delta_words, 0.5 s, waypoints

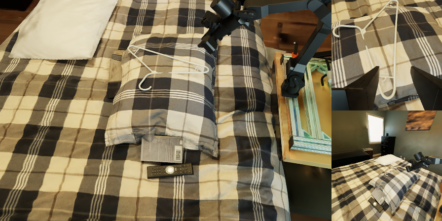R 147 734 887, -59 77 25, 39 0 92, 42. Camera 1084, 0 80 60, 100 0 0

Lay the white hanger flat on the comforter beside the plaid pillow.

R left 9 down 26 away 10 tipnear 1 cw 3 tipright 3 open 2
